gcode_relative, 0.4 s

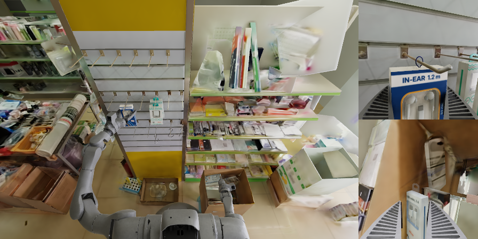R 512 -402 836, 69 -15 -71, -73 -23 -65, 52. L 734 376 1538, 95 -30 -9, -30 -95 2, 101. Camera -116 6 2311, 70 0 -72, 0 -100 0

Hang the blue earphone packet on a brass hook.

T1 G91 G1 X0.0 Y0.0 Z0.0 A0.0 B0.0 C0.0 S54.2
T2 G91 G1 X0.4 Y-0.2 Z0.0 A-0.3 B0.0 C0.0 S116.5
